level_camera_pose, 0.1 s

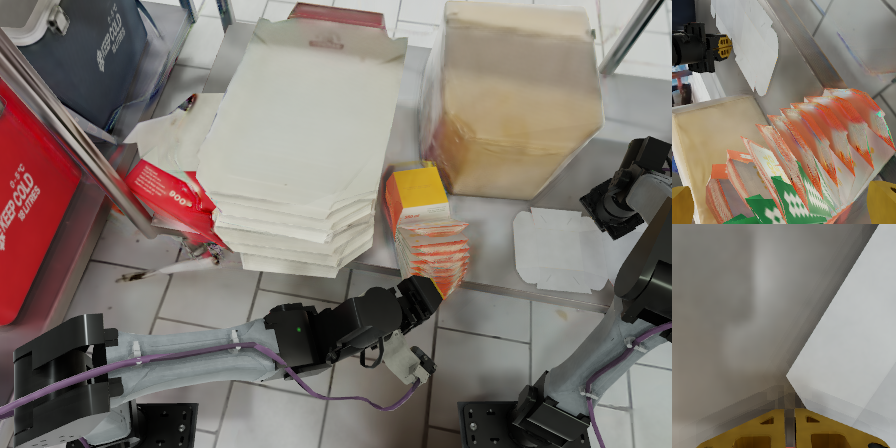R 536 862 424, 28 93 24, 45 9 -89, 0. L 124 715 200, 74 54 40, -49 84 -23, 73. Camera 875, 0 90 43, 100 0 0
R634715356528593524545509411000 L531679300574554540451584477073

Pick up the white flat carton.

R628716354523595523552507415000 L531679300574554540451584477072
